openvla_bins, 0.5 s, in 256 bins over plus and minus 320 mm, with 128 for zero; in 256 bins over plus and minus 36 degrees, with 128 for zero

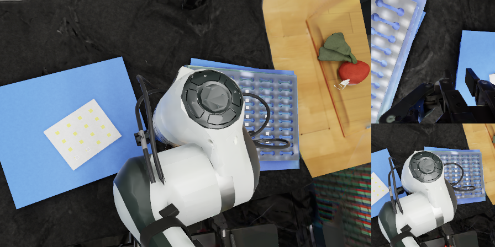R -56 20 627, -26 11 96, -88 39 -28, 21. Camera 720, 26 -8 -96

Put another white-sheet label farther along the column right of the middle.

84 136 126 137 126 100 64
